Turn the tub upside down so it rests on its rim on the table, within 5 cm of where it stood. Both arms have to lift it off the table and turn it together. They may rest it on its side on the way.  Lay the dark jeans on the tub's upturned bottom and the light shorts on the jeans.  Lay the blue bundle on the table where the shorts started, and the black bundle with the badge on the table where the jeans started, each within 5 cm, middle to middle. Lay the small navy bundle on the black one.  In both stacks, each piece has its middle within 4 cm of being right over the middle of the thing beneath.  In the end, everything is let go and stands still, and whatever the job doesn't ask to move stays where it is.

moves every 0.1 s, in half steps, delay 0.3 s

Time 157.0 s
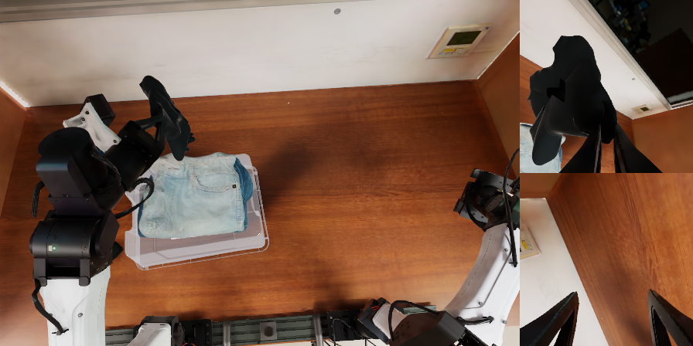C567 R615678314520580557472560425059 L450621326529534589563423509012

L415498475504470499490
L413502474506468500490
L416506474506470500490
L418510473504470499490
L418514473503470500490
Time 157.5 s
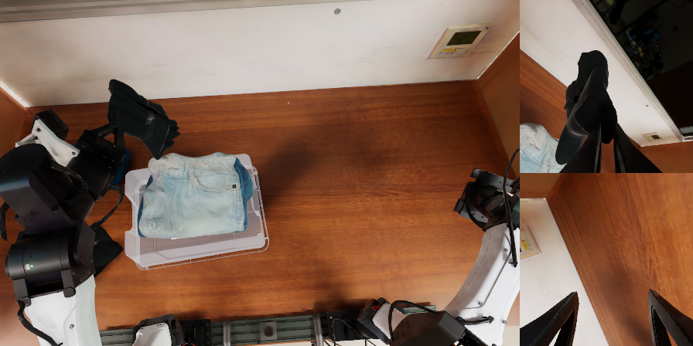C567 R615678314520580557472560425059 L432622323509534594559422522012

L422518474503470500490
L425520474503472500490
L426522472501472501490
L426524472501472501490
L429526472501472501490
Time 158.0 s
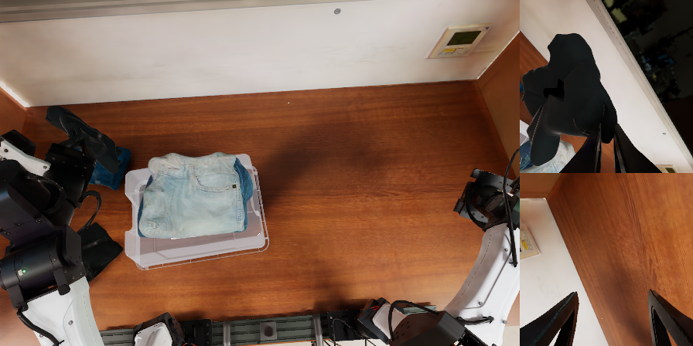C567 R615678314520580557472560425059 L412630321489535593553423535012

L429528472501472501490
L430532474501472501490
L430534474501472501490
L432536472500472500490
L433538474500472500490
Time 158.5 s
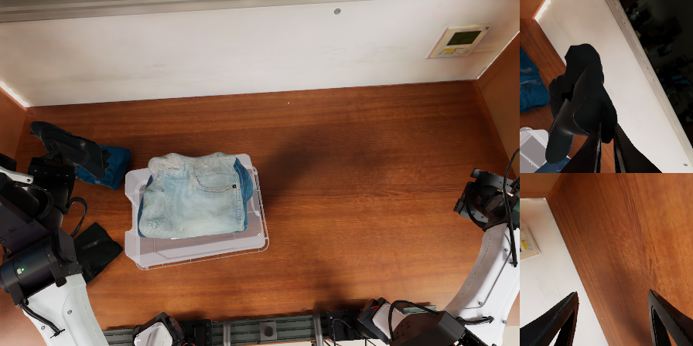C567 R615678314520580557472560425059 L398639318475537589546423545012

L435540475500472500490
L433546477499472499490
L430552477496472499490
L430558477496472499490
L432560475496472499490
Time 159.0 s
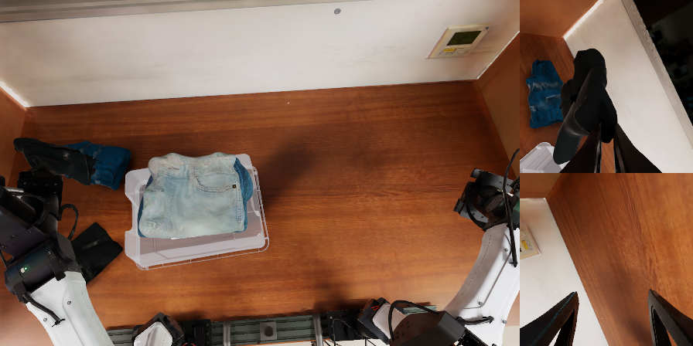C567 R615678314520580557472560425059 L384650315459537583538424553012

L435560472497472497490
L439560471496472496490
L443560469496472496490
L452558461497474497490
L459554454499476499490
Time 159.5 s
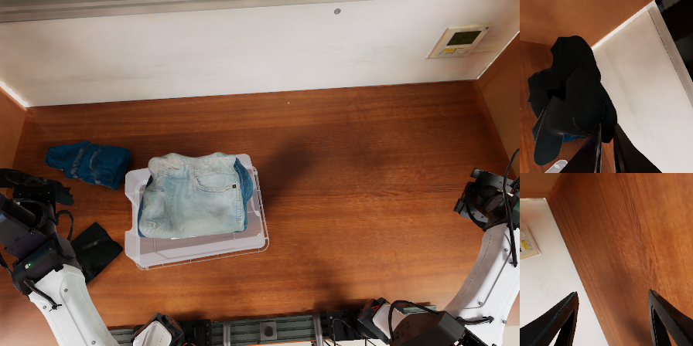C567 R615678314520580557472560425059 L372662312448540575530426560012

L471550444499480499490
L480546438500484500490
L494538429500488500490
L503524425503492503490
L512514428506494503490
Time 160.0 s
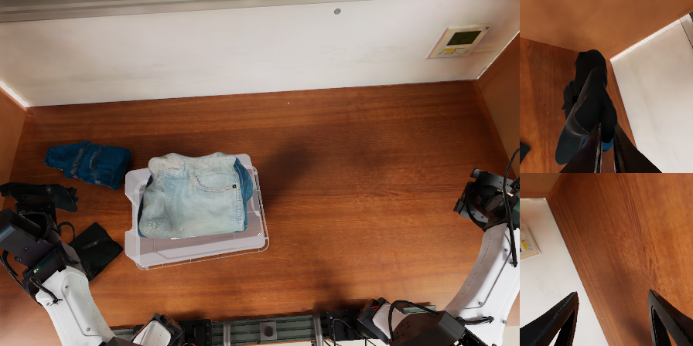C567 R615678314520580557472560425059 L363679304439545565518428567012

L516516432506496503490
L521522436506494497490
L521526436506490494490
L519530438506484489490
L518536436508478483490
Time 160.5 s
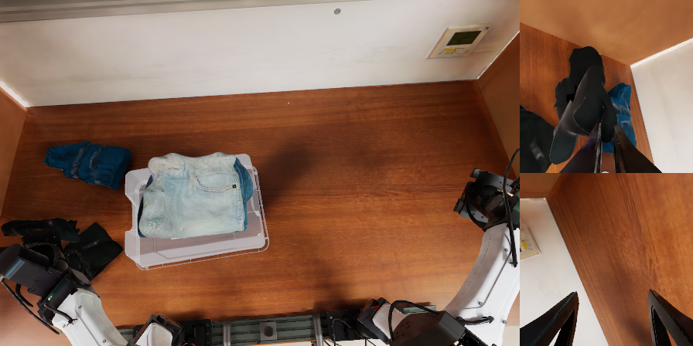C567 R615678314520580557472560425059 L364687289435547559510428568012

L518550439510474473490
L519562440511472466490
L516564446514472463490
L515564450517472460490
L514564460519476460490
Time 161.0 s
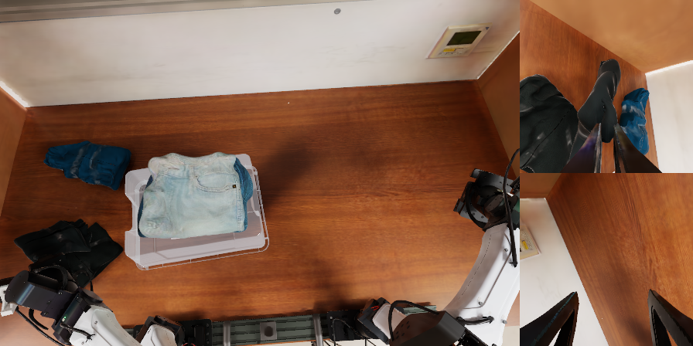C567 R615678314520580557472560425059 L367698274432554549491427567012

L512564470518482462490
L513550484515488467490
L514542491514494472490
L511536494512496476490
L511534494513496479490
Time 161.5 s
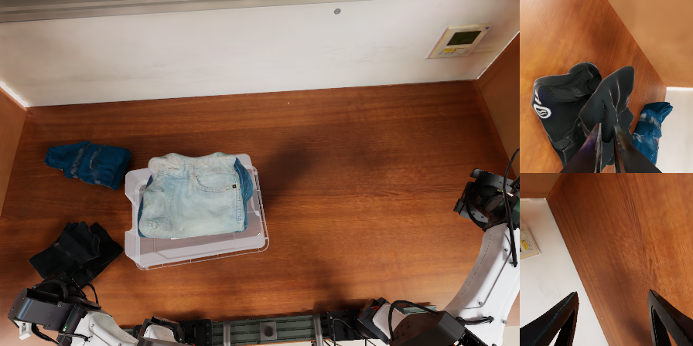C567 R615678314520580557472560425059 L368710265438566542463428559012

L511528497513496481490
L511522500510498484490
L508518500508498486490
L507518499508498486490
L506516500510498487490
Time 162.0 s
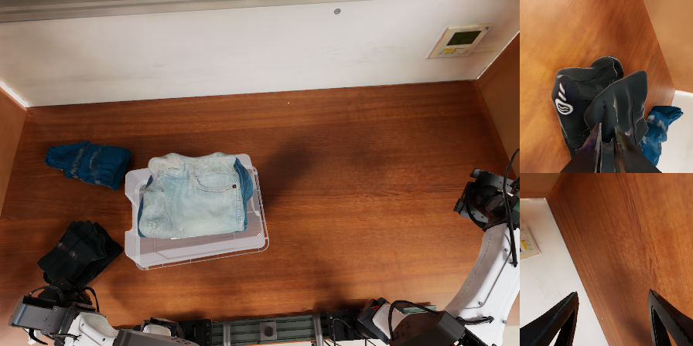C567 R615678314520580557472560425059 L369716263444571543454430554012

L504514499508498489490
L503510500508498491490
L504506501507500493490
L503502503506500494490
hold
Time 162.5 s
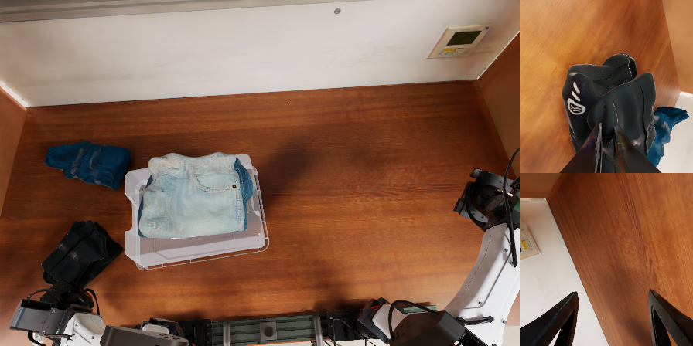C567 R615678314520580557472560425059 L370720262449574545448432552011

hold
hold
hold
hold
hold
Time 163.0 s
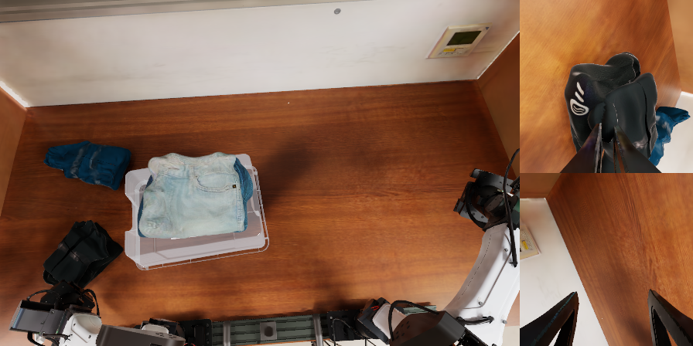C567 R615678314520580557472560425059 L370721263450574545447433551011

hold
hold
hold
L497496500
L496496499
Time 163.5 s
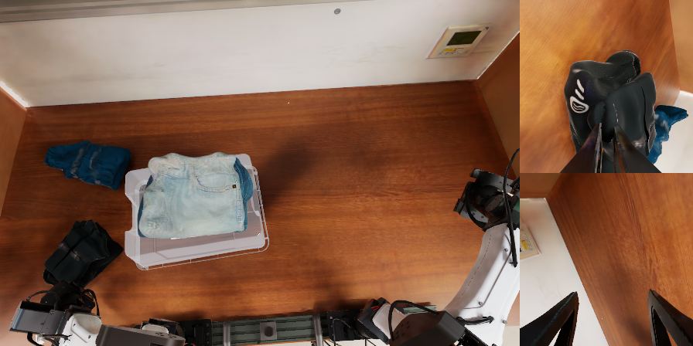C567 R615678314520580557472560425059 L370721263451574547446432550011

L496496499
L496496499
L496496499
L496496499
L497496500
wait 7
L499498499499498501538
L499498499499500501538
L500496500500500503525
L500496500
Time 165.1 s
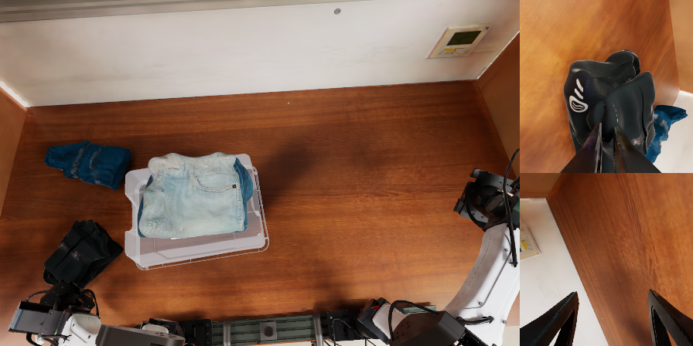C567 R615678314520580557472560425059 L370721263451574547446432550017

L504488496
L507484493
L515462484
L518442479
L520414474500502506514
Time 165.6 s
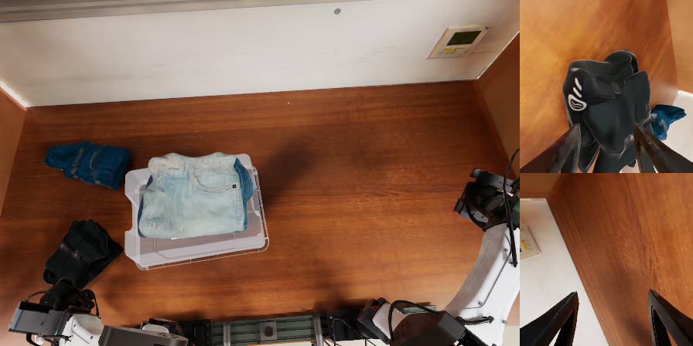C567 R615678314520580557472560425059 L371720263451574547446432550047

L520394477501506507514
L517378483503508508516
L514368489503508511510
L511380494503510511505
L508394494504510510500
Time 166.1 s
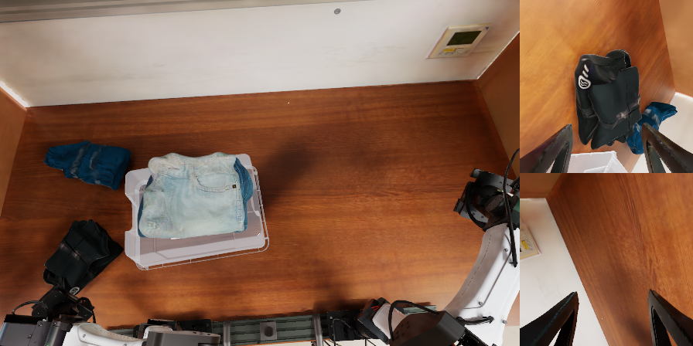C567 R615678314520580557472560425059 L376706256452576543441435548063

L507428499503510506500
L503452503503508506500
L501480507503508503500
L500494506503506500500
L501500504503506500500
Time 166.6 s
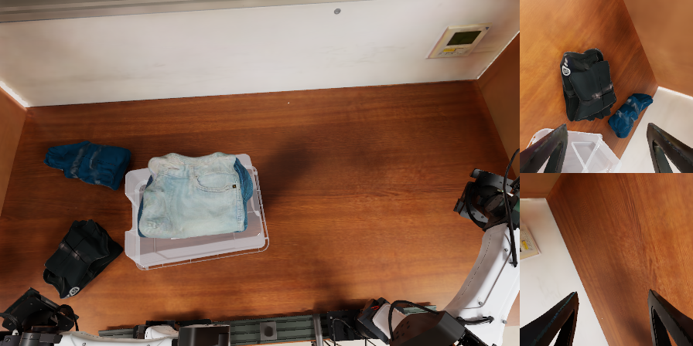C567 R615678314520580557472560425059 L379684253449574544444433549070

L500500506503506500500
L500500506503506500500
L500500506503506500500
L501500504
L501500504
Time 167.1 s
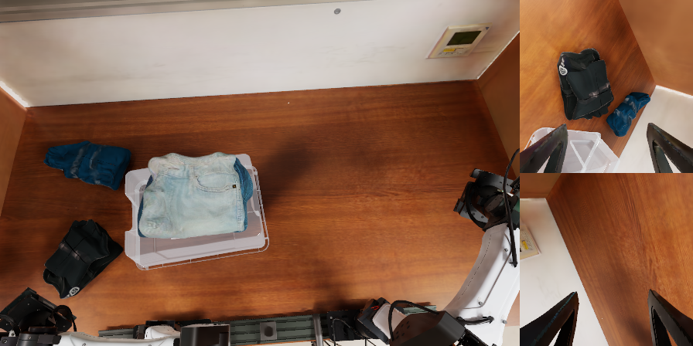C567 R615678314520580557472560425059 L379682253449573545445432549070

hold
hold
hold
hold
hold
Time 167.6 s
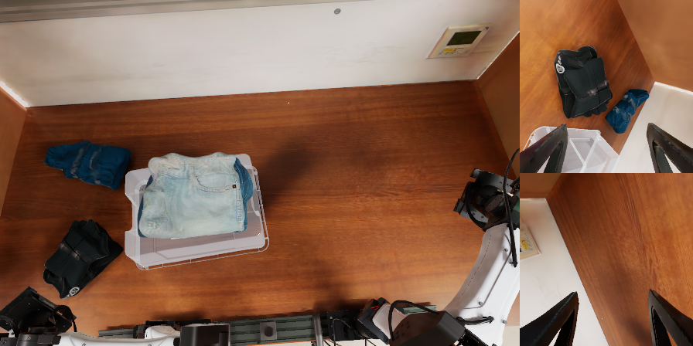C567 R615678314520580557472560425059 L379681254449572547447431549070

hold
hold
hold
hold
hold
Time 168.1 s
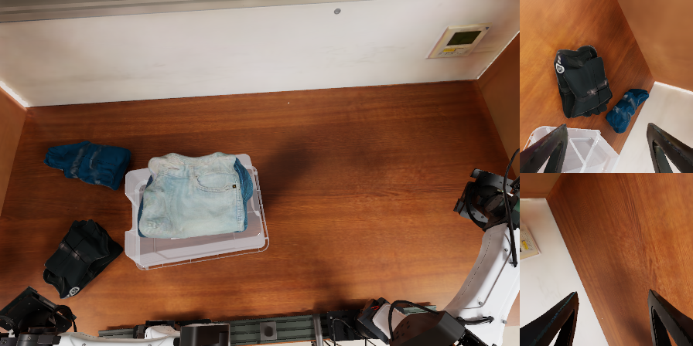C567 R615678314520580557472560425059 L379681254449572547447431549070

hold
hold
hold
hold
hold
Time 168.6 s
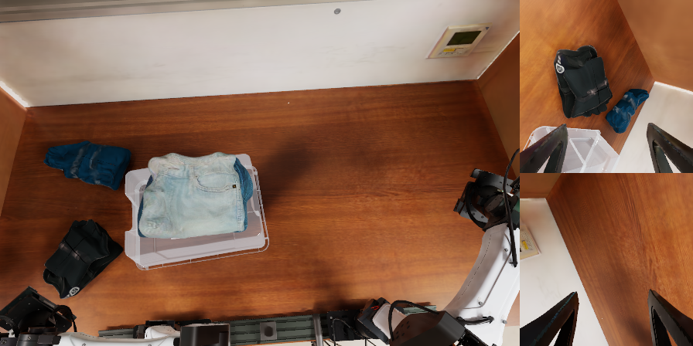C567 R615678314520580557472560425059 L379681254449572547447431549070

done
